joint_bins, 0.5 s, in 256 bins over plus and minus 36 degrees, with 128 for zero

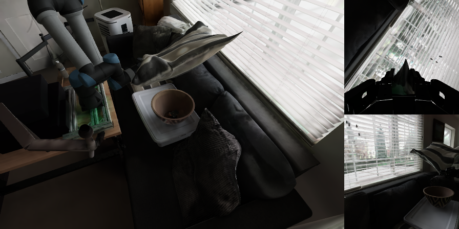R joints -244 -101 145 -53 2 64, 441 -31 564, 91 41 1, -24 51 83, 26. Camera 202 -972 1180, 24 60 -76, 92 -38 -1

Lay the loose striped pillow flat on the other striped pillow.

193 184 99 105 56 173 1
